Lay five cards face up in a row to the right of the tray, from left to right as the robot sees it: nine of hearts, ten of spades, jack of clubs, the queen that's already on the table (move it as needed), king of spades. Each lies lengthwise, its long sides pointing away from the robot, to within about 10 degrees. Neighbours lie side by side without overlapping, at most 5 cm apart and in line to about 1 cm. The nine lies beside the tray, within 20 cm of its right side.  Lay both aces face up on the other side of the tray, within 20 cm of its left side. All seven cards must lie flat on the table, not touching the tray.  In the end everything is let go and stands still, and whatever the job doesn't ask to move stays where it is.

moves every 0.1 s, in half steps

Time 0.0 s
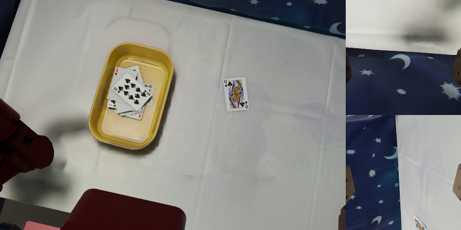C577 R603772278522539590488592463074e541746158 L394755310499600503481503402074e432738285

R488500509500500498500 L515504503502504500500
R474498519499498496500 L529504508502506500500
R451500538492492485500e491506514 L561512516504512501500
R434502552484486475500e484508528 L591518522508520500500
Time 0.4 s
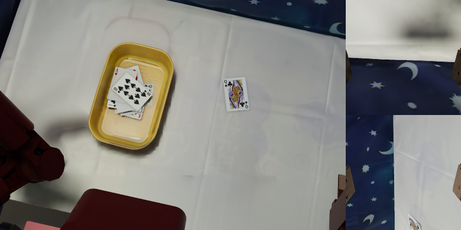C577 R597773283522542588497590457074e538746161 L404757313499600506475506403074e438739278

R426500560478480466500 L610522524508524500500e524522429
R419502566474476461500 L617526526508526500500e494540440
R423504567474470459500e484520565 L615528525509528502500
R423504567470466460500e505528567 L617526526509526502500
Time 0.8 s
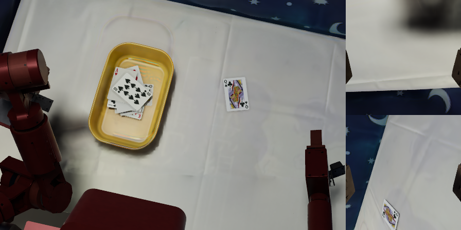C577 R580775297518554582531576443074e532749176 L429763318501599513458512410074e440744265

R429504564468464460500 L619526526509526502500e492520473
R427502564469462462500 L617526528509526504500
R426504562467458465500e531532599 L616528528509526504500
R428504562466454467500e552536609 L617526528511526504500
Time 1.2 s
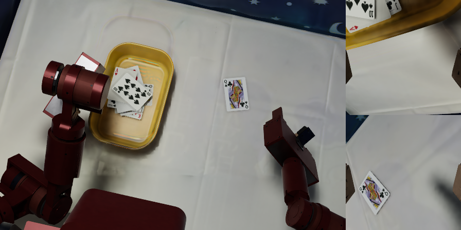C577 R564778309512571570566547441074e535754196 L454770324501598519442516420074e440746261

R436506560466452467500 L604524525509522504500
R436508558465452471500 L589522522507520503500
R432506561464450476500e555496639 L560516519507514503500
R432508561462450478500e564484643 L534512513504508501500
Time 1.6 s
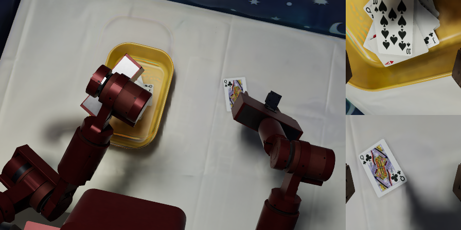C577 R550781322504586550591517462074e544754224 L471775327502597523432518429074e440746263

R442510559462448480500 L514504507
R437510558462446486500 L503498503
R444512550467454491500e533438615 L499496504
R452512542472460494500e533438599 L499498504
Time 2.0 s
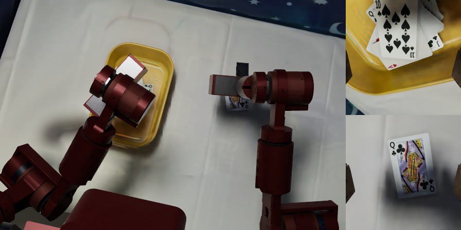C577 R537784332498597525600503495074e551744249 L472775327502597523431518429074e440746263

R473514527480474494500
R485510516491486498500 L500496502
R492506508496494501500
R497502503
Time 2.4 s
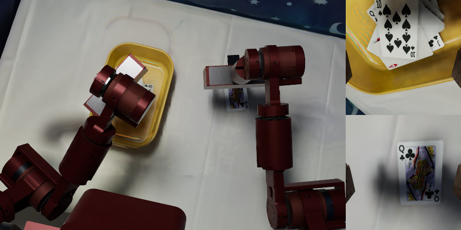C577 R535787335498598517600501504074e553738256 L472775328502597523431518430074e440746263

hold
hold
hold
R512506497502496500500 L501504514500498500500
R523512495502494500500 L500506527499496502500
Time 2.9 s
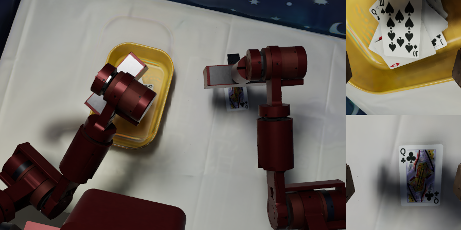C577 R536786335497598519600502506074e553739256 L472775329502597523432518429074e440744265

R525536492501494498500 L499524533485496508500
R525556492503494497500 L500542537472496511500
R515550494e525524482 L500554527474498510500
R505536497e521514493 L501562512477498507500
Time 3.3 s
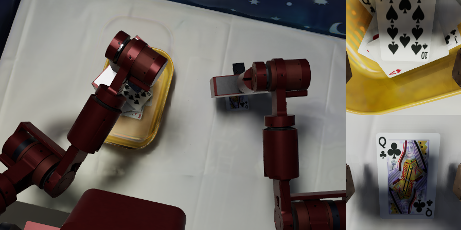C577 R539796334498598520600500509074e557744252 L472785335494600506433500426074e442738274

R502522501 L499550504487498505500
R500514500 L500530502
R500510500 L500520500
R500508500 L500514500
